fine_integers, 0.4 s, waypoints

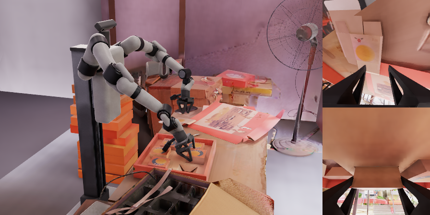R 549 -239 52, 52 4 -85, -7 100 0, 80. L 367 289 60, 11 -29 -95, 36 90 -24, 51. Camera 906 -1661 824, -32 88 -34, 94 34 0
54884,-23859,5198,-963,25915,259,7956,36734,28859,6016,5140,29096,-4093,5092

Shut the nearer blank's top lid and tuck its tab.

54906,-23890,5209,-952,25911,236,9000,36721,28879,6010,5151,29088,-4071,5106
